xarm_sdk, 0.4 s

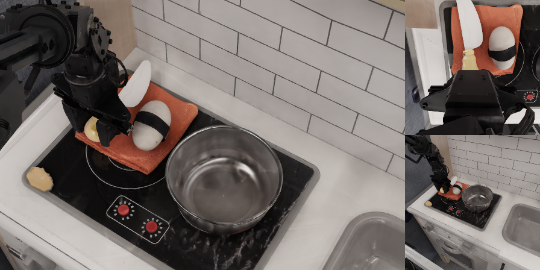R 316 153 36, 0 0 -100, 1 -100 0, 30. Camera 43 -174 616, 47 32 -82, 56 -83 0
arm.set_servo_cartesian([316.1, 153.0, 36.5, -179.8, 0.0, 0.8])
arm.set_gripper_position(455)

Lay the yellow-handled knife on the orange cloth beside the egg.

arm.set_servo_cartesian([315.5, 156.3, 18.8, -179.8, -0.2, 1.2])
arm.set_gripper_position(1)
